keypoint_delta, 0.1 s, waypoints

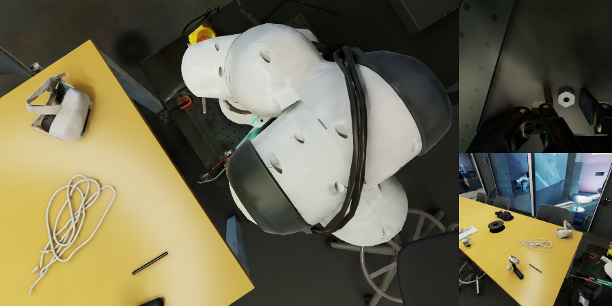R 256 982 11, -8 100 2, 80 8 -59, 35. Camera 997, 0 100 2, 100 0 0

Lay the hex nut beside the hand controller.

R501500499526503481469498523
